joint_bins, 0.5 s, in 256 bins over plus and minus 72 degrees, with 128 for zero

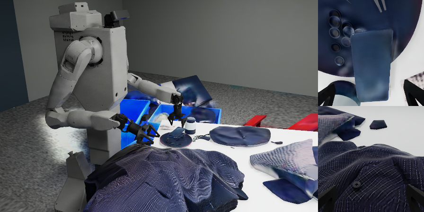R joints 30 -4 -4 126 -4 -25 1, 453 -256 289, 94 -1 -33, 0 -100 1, 89. L joints -14 39 -5 -99 -54 -3 80, 381 409 81, 0 0 -100, -98 21 0, 89. Camera 962 -1594 994, -32 88 -34, 94 34 0

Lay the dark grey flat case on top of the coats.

128 128 128 128 128 128 128 253 127 127 127 133 126 127 122 255
